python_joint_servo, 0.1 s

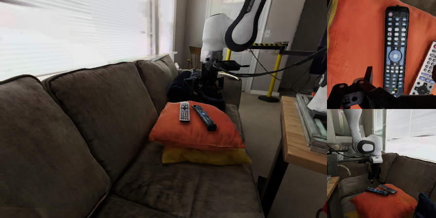R joints 0 21 9 -145 -9 165 60, 443 84 289, -1 0 -100, 67 74 -1, 84. Camera 215 787 537, 51 -77 -39, -83 -56 1
arm.servo_j([-0.008, 0.369, 0.156, -2.524, -0.164, 2.881, 1.049])
arm.gripper.move(0.084)

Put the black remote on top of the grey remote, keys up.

arm.servo_j([0.022, 0.410, 0.124, -2.502, -0.185, 2.915, 1.078])
